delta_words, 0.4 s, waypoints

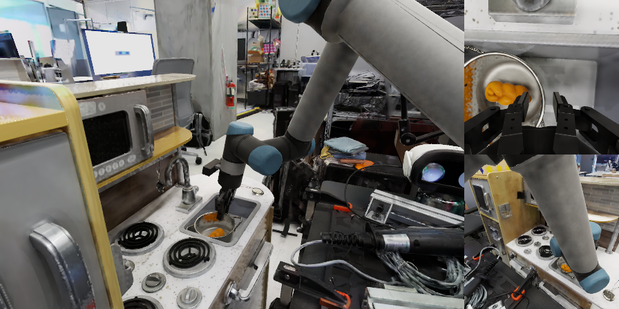R -30 483 709, -19 98 -1, 37 8 93, 32. Camera 482, 0 37 93, 100 0 0

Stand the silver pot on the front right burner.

R right 1 down 10 cw 1
